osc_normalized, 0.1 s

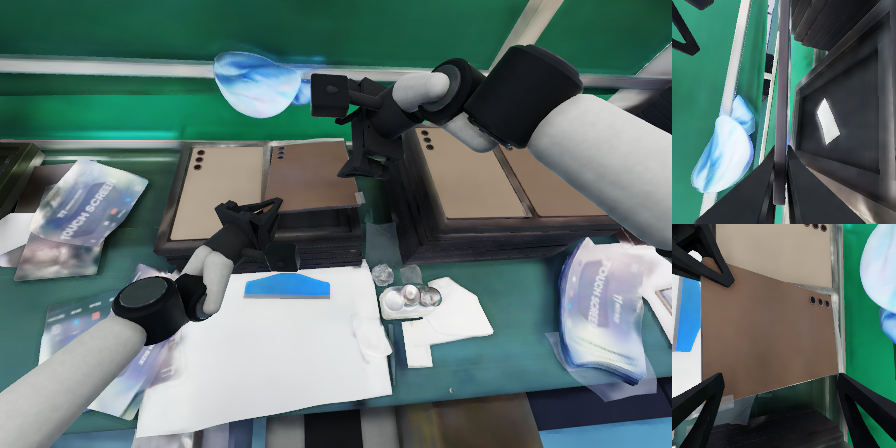R 595 18 309, 25 49 -83, 96 1 29, 89. L 546 131 215, 79 -58 -20, -32 -12 -94, 6. Camera 291 76 624, 46 -10 -88, -6 -99 9

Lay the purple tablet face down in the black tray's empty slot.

[0.000, 0.000, 0.000, 0.000, 0.000, 0.000, -0.98, 0.001, 0.000, -0.007, 0.000, 0.000, 0.000, 1.00]
